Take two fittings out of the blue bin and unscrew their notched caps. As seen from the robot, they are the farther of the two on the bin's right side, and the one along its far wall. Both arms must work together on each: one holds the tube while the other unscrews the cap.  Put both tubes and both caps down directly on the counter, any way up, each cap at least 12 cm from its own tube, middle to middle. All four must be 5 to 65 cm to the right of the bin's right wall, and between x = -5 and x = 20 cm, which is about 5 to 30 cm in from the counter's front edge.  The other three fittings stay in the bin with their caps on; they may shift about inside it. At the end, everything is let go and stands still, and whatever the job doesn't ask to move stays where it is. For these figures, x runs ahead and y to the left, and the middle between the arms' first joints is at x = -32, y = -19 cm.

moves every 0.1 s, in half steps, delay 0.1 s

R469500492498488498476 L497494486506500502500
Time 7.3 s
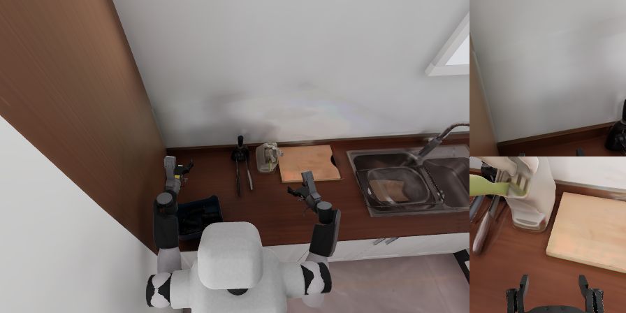C555 R577787405476559577596501529071e577777281 L438751420507527596600502492071e436777287

R441500486496478496476 L494490472512500503500
R431500483496474494484 L491494465512500503500
R431502483496474494500 L491494465510500503500
R431502483496472494500 L491492465512500505500
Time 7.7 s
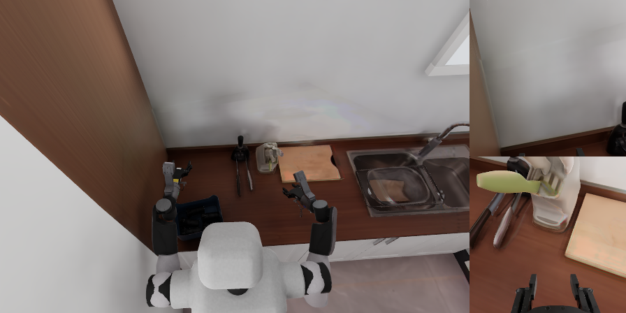C555 R566787402466562571590500543047e580776282 L437749415507519598600504492071e436778281

R431500483496474494500 L491490465512500505500
R431498485496474494500 L493494462510500505500
R429498483496472494500 L493492462512500505500
R431498485498474494500 L493494464512500503500
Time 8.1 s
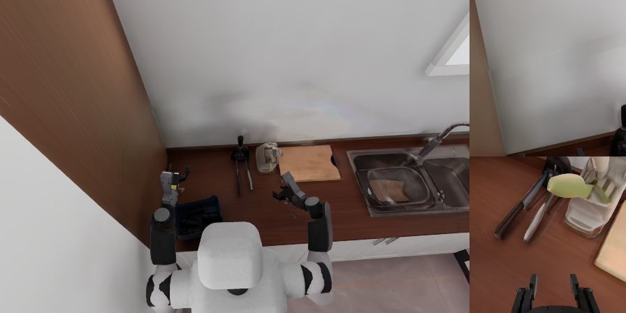C555 R552788398456565561580499559046e585774284 L435746408506509599599508493071e436778271

R431500483498474494500 L493494464512498503500
R428498481498472496500 L495492464512498505500
R433498483498472494500 L495492464510498505500e494490450
R431498485498474494500 L493492464510498505500e495488452
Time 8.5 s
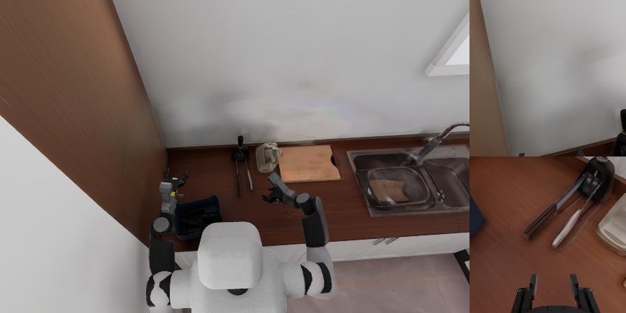C555 R537788394447568550568498574046e589773289 L434744401505500600599512495071e436777261

R431498485498474494500 L495490462512498505500
R431498483496474494500e522480549 L495492464512498505500
R431498485498474494500e522476553 L495494464510498505500
R435500485498472494500 L495492464510498505500
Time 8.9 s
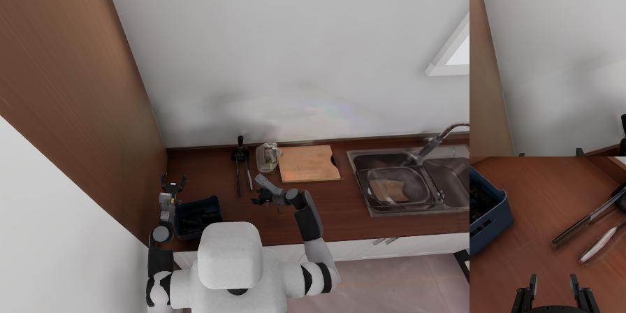C555 R522788390441571538553499585046e591770298 L434741394505491599599516497071e436774252

R433498483498472494500 L495492464512498505500
R431496485498474494500 L495492464512498505500
R429496485498474496500 L495492464510496505500
R429496483498474496500e499472562 L495490464510496505500
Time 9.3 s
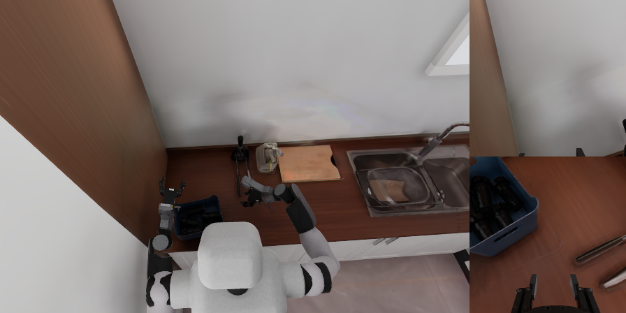C555 R509788386438574524535500594046e591766308 L433738387504482598598520500071e437771244

R431496483500472496500e499466566 L497490464512498505500
R437498487499472492500 L495492462512498505500
R439498486500476494500 L496494466508496505500e496480466
R457494491500484498500 L496498478504498504500e492484478
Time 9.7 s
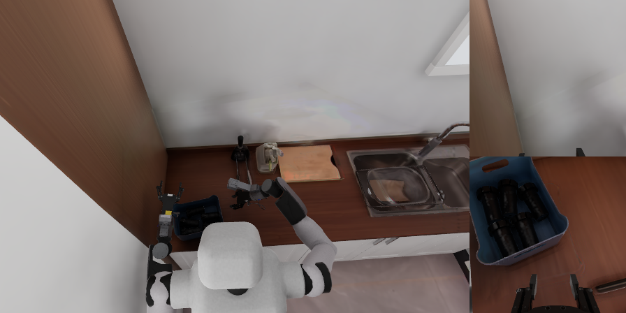C555 R495788382437577510517501599046e589762320 L432736380503473596597524503071e439768238

R465496492500488498500e497474538 L503496484504500504500
R465498492500488496500e499468540 L501496484506498504500
R474500496502488494500 L499496484506498504500
R476498496500490498500 L499498486
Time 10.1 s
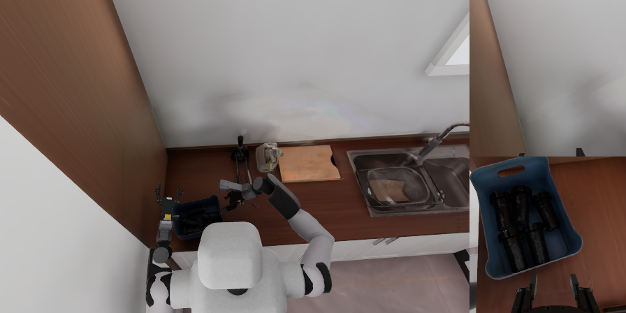C555 R487788380438578504507501600046e587758327 L433734376503469595596527505071e438766234

R477496494500490500500 L497500488502498502500
R482498497500492498500e500478522 L497498490
R486498497e502476524 L497498492502500500500e491494493
R492500503502496498500 L499498492502500502500e489494493
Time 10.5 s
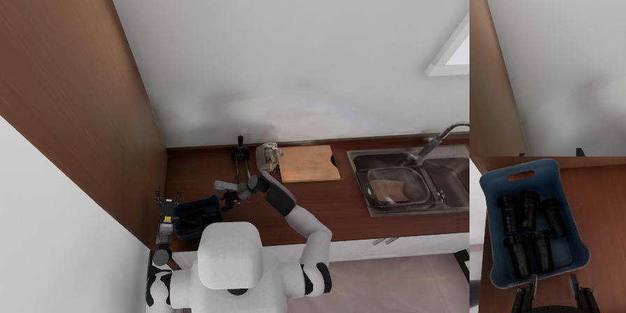C555 R483788378438578499501502600046e585755331 L432734374503467594596528506071e439764232

R492500499500494498500 L502498494
R488498497 L500498494502500502500
R488498499 L500496494
R494500500e505486512
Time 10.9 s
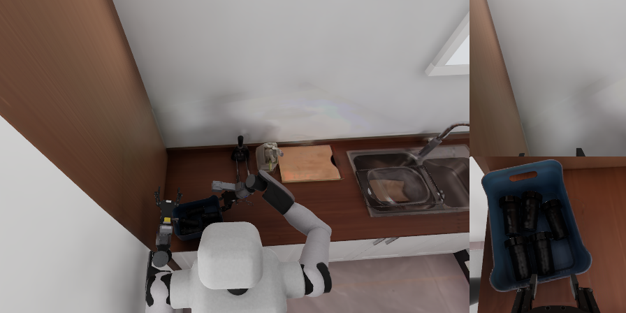C555 R481788378439579497499502600046e584753333 L432733373504466594596529507071e438764231

Re507484510
R506500504
hold
hold
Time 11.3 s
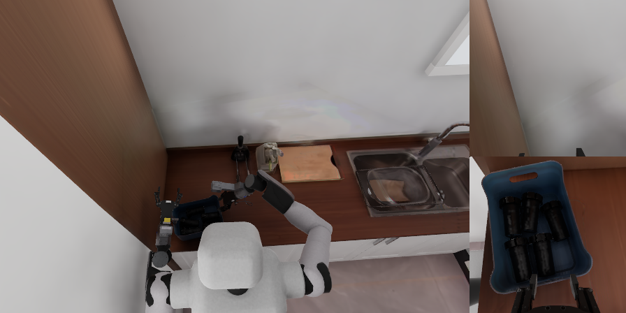C555 R480788378439579497499502600046e585751335 L432733372504466594596529507071e438763231

hold
hold
R473514494495490490500
R449528488493482480500
R449520490495484484500
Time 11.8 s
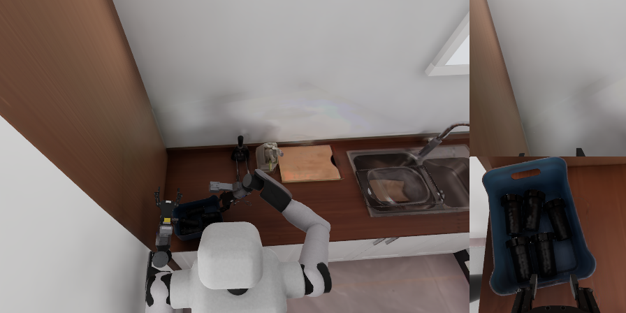C555 R478790377443582493495505600046e581749337 L432733372504466594595529507071e438763231

R460530495495484480500
R466550494492482475500e425446550
R467556492492480473500e419440546
R482554503496484472500
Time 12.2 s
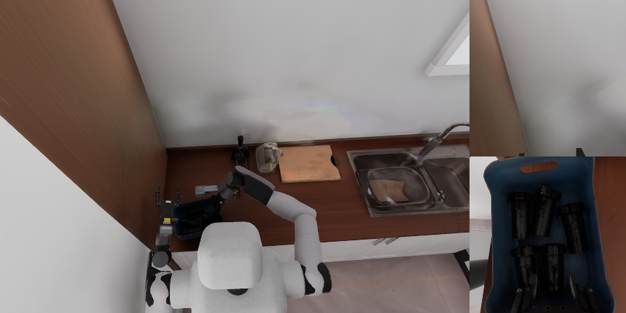C555 R469799374457588481483513598046e567743346 L432733372504466594595529507071e438763231

R488538503497488480500
R492530499499494490500
R498530498e492490505
R500530494e500490504
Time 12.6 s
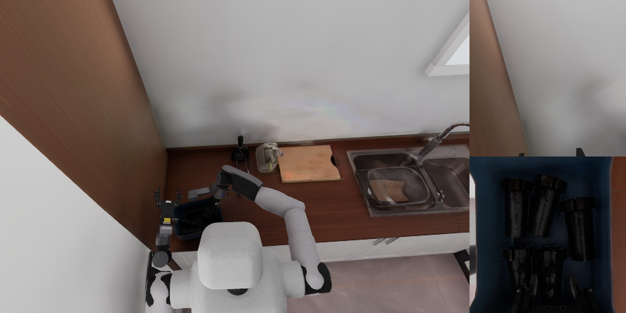C555 R467806374468592476478517596046e557737349 L432733372504466594595529507071e438763231

R506524500
R504518500
R502516498
R502516498
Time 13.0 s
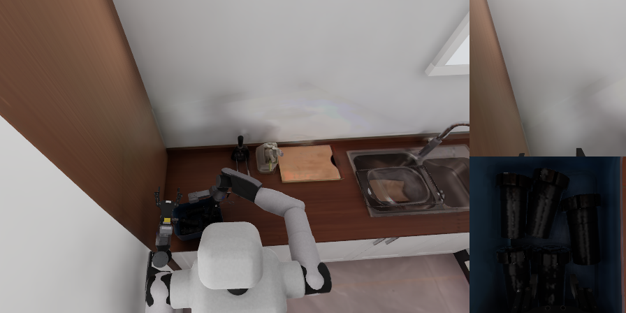C555 R467811373469592477478517596046e557737350 L432733372504466594595529507071e438763231

R502516498e500490504
R500516496e500488504
R504512502
R502506502500500500460
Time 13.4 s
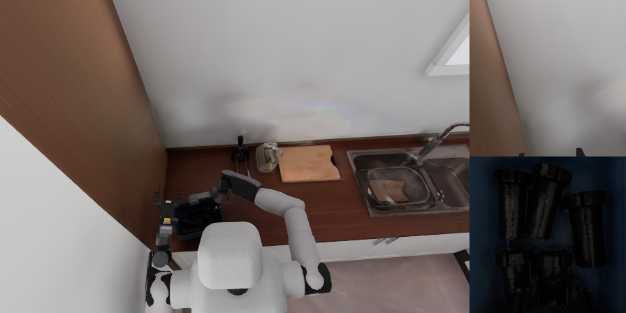C555 R468814373469592477478517596046e557736350 L432733372504466594595529507071e438763231

R500502500500500500460
R500502500500500500460
R500502500500500500460
R500502500500500500460
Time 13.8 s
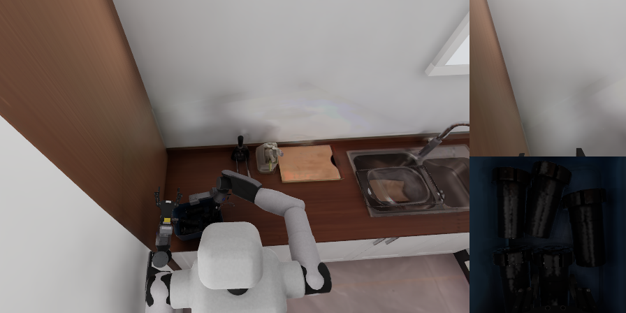C555 R468814373469592477478517596043e557736350 L432733372504466594595529507071e438763231

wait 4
R498474500
R494448500
R486424505503496516490 L505512488502500504500
R483418509506492530490 L512522475505500510500
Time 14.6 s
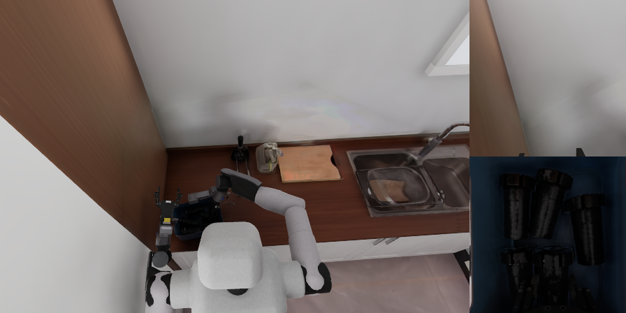C555 R467808372468592476477517596042e558734351 L433733372504465593595530507071e438763231

R495446508504494522490 L509526483500500506500
R501448508505492520490 L515530483501502508500
R500432506510488525490 L526534476503504514500
R503442510508490522490e540478503 L521534480501502510500
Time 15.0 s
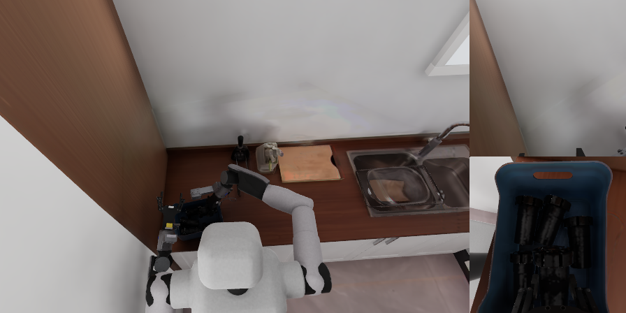C555 R465796373454586477469508595042e566733351 L436737367509462592593537507071e439761228

R513448511509488515490e536470503 L531536484501506512500
R525444514515486511490 L547542481503510518500e493490492
R527442514515486511490 L545546481501508516500e493492492
R531450514517486507490 L549544486499510518500
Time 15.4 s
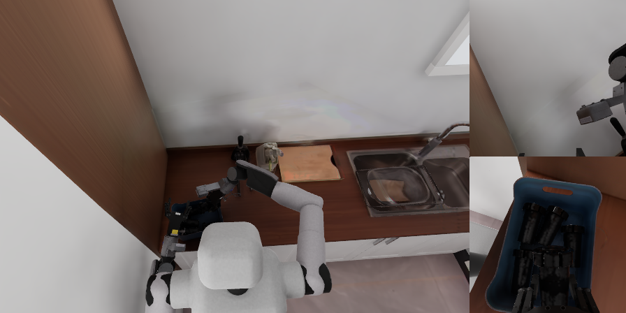C555 R468786375446582479460497592042e574729351 L444744363517461591588548504071e439759226

R539458513518484503490 L557544490499514520500
R541460513518486501490 L556542492499512520500
R545468511518486497490e536454499 L556538494499512520500
R549474508520486493490e534450498 L558536496499514520500
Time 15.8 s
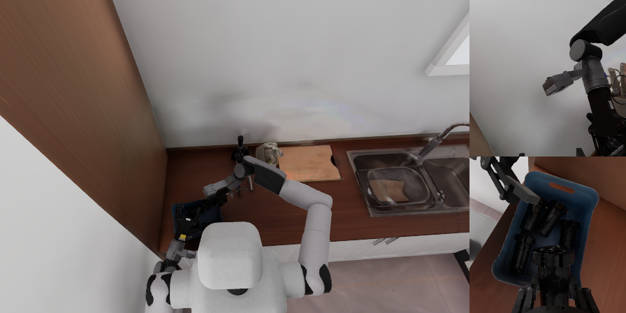C555 R475779377447583483451486586042e581724350 L455752361531465588579561496071e439759226

R547478511519488491490 L554534498499512518500
R549480506519486491490 L558534500497514520500
R552484504519486489490 L562536501498514522500
R548484504517488491490 L556532502497512520500
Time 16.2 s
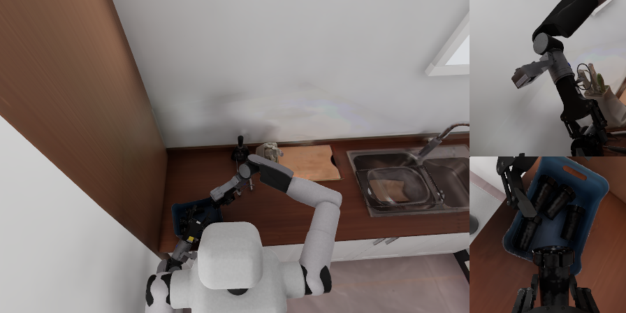C555 R484775378454588490441479578042e587716349 L467760360545472585568573488071e439760227

R546486503517488491490e529452490 L554532504497512520500
R548488499517488489490e527448488 L555530506498512522500
R544488501517488489490 L548526504497512518500
R526490502512492493490 L530514504499506510500
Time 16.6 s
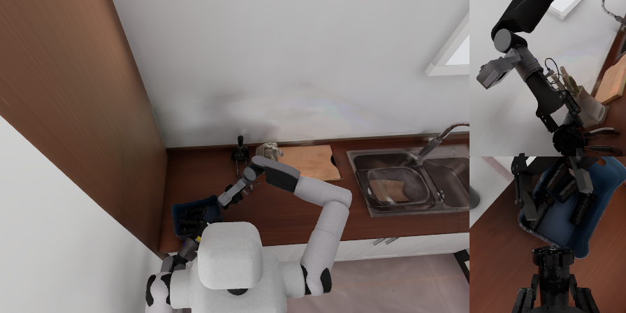C555 R494774379461592496433474570042e592709347 L479766360556482581554582481071e439762230

R522494498508494495490 L524514504499504510500
R522494496508494495490 L526516504497506510500e489506509
R522494496508494495490e511466491 L524512504499506508500e489506511
R518494497508494495490e508462493 L522508502501504508500
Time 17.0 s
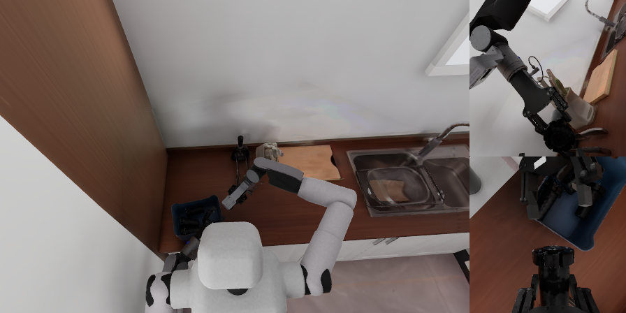C555 R498774378464593500429473565042e595706346 L484769361560487579547585478071e437763231

R516492501508496495490 L516508503499504508500
R512492501506496498490 L514508503498504506500
R510494499 L512504503
R512496499504498498490 L512506503498502504500
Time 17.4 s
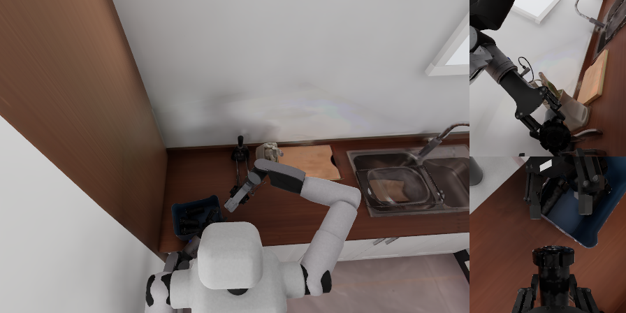C555 R501773378466594503427472562042e596702345 L487771361563491577542588476071e437764232

R512496499504498496490e502472496 L512508503498502506500
R508496497504498498490e500470496 L510504503
R504494502 L506500502
R502494500
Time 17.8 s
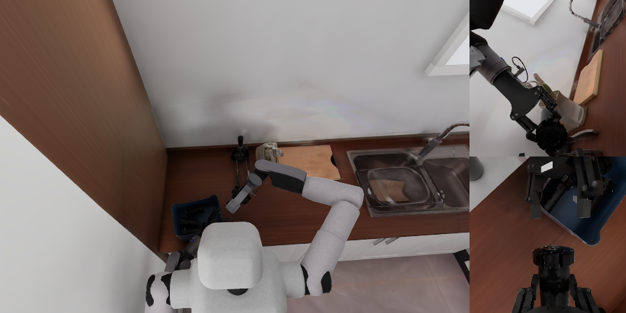C555 R502773378468594504426472560042e597699344 L489772361564493576539589475071e437764233

R502496500
R502496500
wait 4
L520500521502496498500
L535500538504494496500
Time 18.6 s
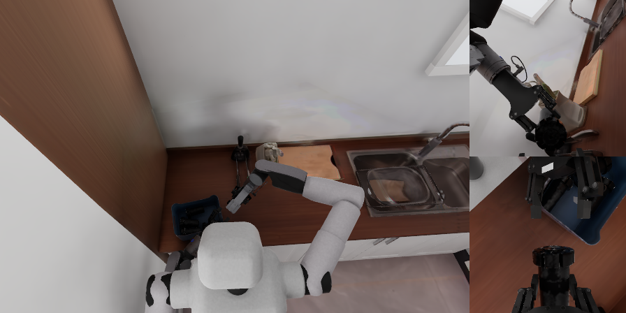C555 R503772378468594505425471560042e597698344 L490772362564493577539589476071e438765234

L535496538504496494500
L526496532502498498495
L520496527502498500495e492514527
L518496521e484512525
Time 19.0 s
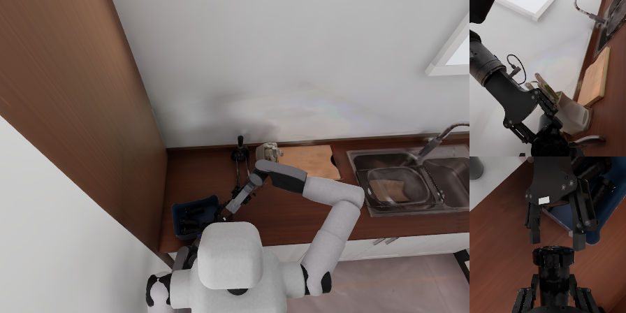C555 R503772378468594505425471560042e597698344 L496772369561490579542588478068e442769239

L515498515
L511498513
L505500508498500498460
L502502502498500498460
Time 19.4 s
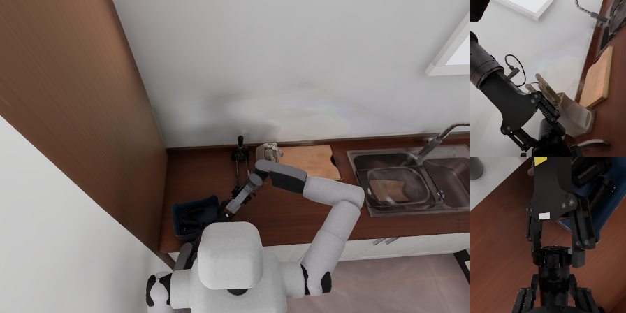C555 R503772378468594505425471560042e597698344 L499771372561490579541588479061e441771242

L500500500500500500460e490500503
L500500500500500500460e490500503
L498500500500502500460
L498500498473506464490
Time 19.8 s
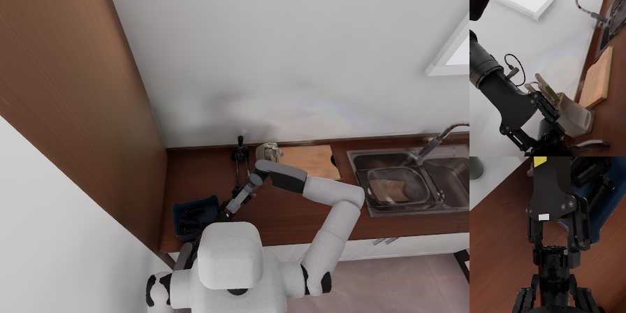C555 R503772378468594505425471560042e597698344 L499771372561490579542588478056e441771243

L498500498445510428490
L498502498436510416490
L498502498436510418490e495496492
L498502498436510418490e487496493
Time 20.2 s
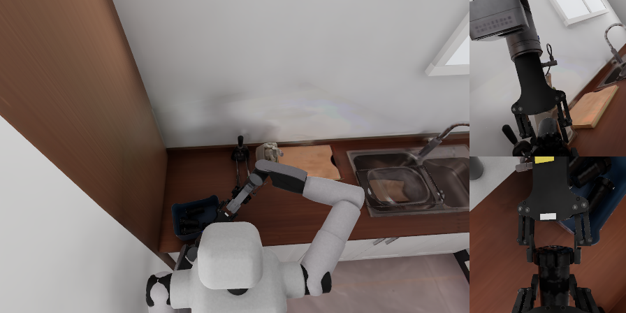C555 R502772378467594505425471560042e597698344 L499772372562489578574543448056e443771242

L500502496436512418490
L498502496436512420490
L498502496434510419490
L496502496434510417490e511496491
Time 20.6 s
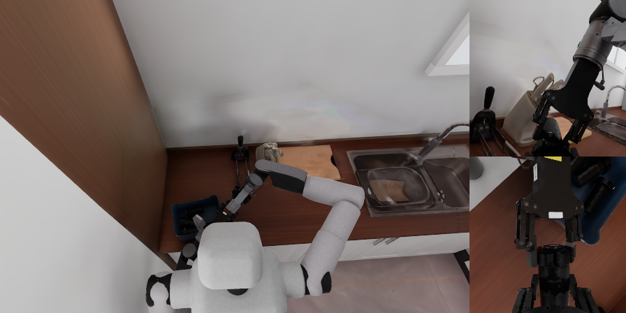C555 R503772378468594505425471560042e597698344 L499772371562489578571466439056e445770240

L498500498436510416490e506498496
R498500496 L496502494465506456490
R498500496 L491502491491502491490
L491502491
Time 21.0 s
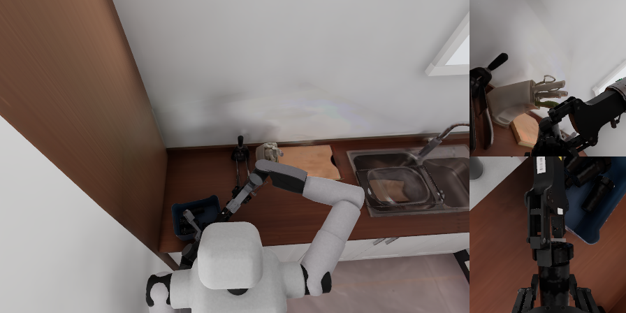C555 R503772378468594505425471560042e597698344 L498772371561489578543422455056e447769238

L494502494e470496498
L498502496e472498500
hold
hold
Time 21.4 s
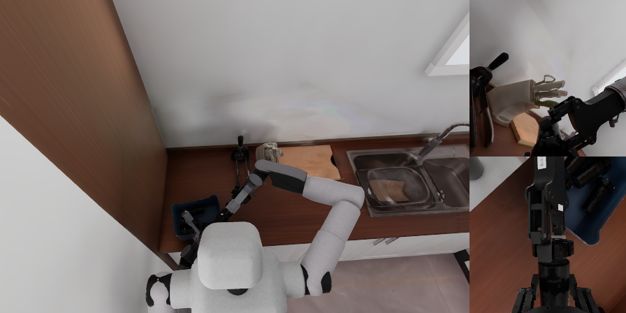C555 R502772378467594505425471560042e597698344 L497772369561489578543421456056e443768237

hold
R509498511 L489502487
R516498521 L478504474
R535510538500510500490 L494510466503500510490
R549522545498520502490 L517518463505502518490
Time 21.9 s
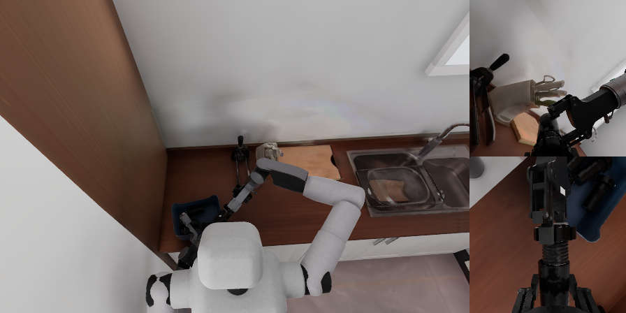C555 R505772380468594505426471560042e598698343 L495773367561490578544422455056e442767235

R553528544498524502490 L527516464507504516490e479484484
R553530538498526502490 L536520471507506518490e480492495
R557534536496528502490 L544528477510508521490
R552530528496524502490 L539524483507508518490
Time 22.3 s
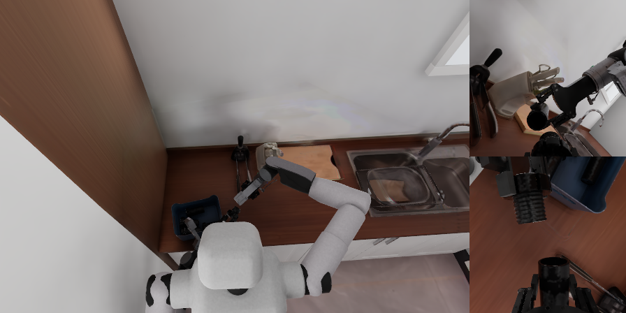C555 R515778388467594509436471572042e603701340 L500776361564493576553432449056e439765233

R552534524496526502490 L543528491509508519490
R554538520496528502490 L552532498512510523490
R545532515496522502490 L544526499507508516490
R545534511496524502490 L544526505509508517490
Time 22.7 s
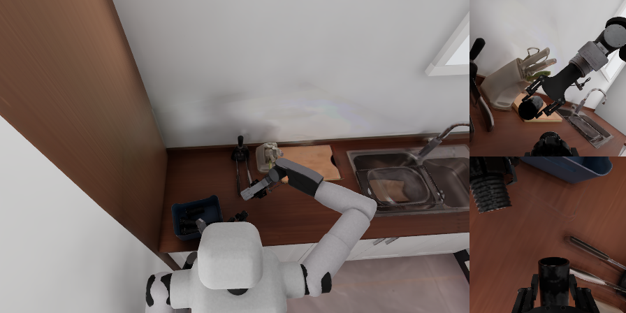C555 R525784393468594512450472582042e608704336 L509782359569498572559445442056e438767236

R551542512496528504490 L555538508512512523490
R542536505496520502490 L543526507509510515490
R540536503494520500490 L539528509509508515490
R543542507494526502490 L549542510512510521490
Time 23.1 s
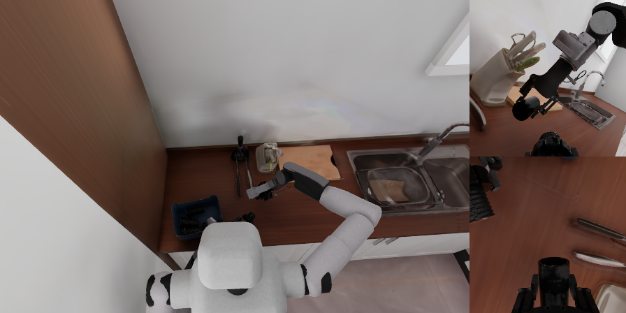C555 R533791394468594514464474590042e611707332 L518788360574503568562458434056e438770242

R540538505496522502490 L541534507507508516490
R540540503496520502490 L536536505507508518490
R543548507496526502490 L544550503512510523490
R538542505496522500490 L536538503509508515490
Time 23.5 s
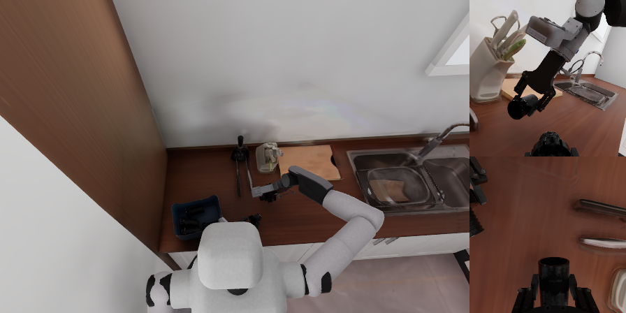C555 R540799395468593517479476595042e614710330 L526796362577509563563472428056e439773248

R532538504496518500490 L526536498507508512490
R529536510496518502490 L522538494507506516490
R531538508496516502490 L520540493507506514490
R525530506498512502490e503520492 L518528493507504510490e493504519
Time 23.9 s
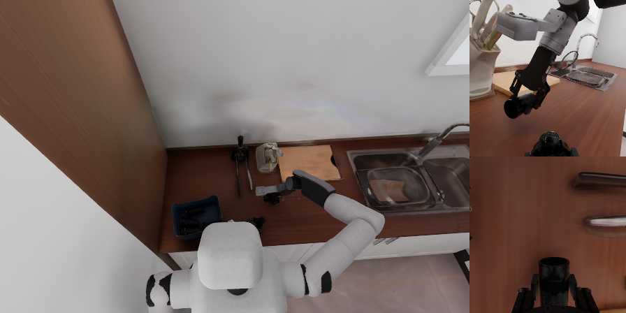C555 R546807397469593518492478597042e615713328 L531804361579514560562483423056e440775253

R516520505498510500490 L512522495503504508490
R508518503500506500490 L508520495500504504490
R502516504 L502522498
R500514502 L502520498
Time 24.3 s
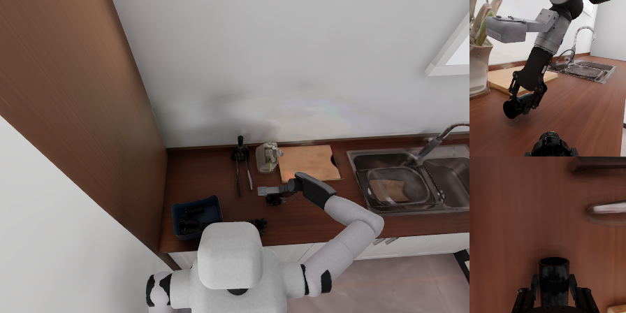C555 R549812397470594519497479598042e615715328 L533808361579516559561488422056e439776256

R502514504 L504514498
R502514502 L504512498
R500514502 L504514498
R500512502 L504514498
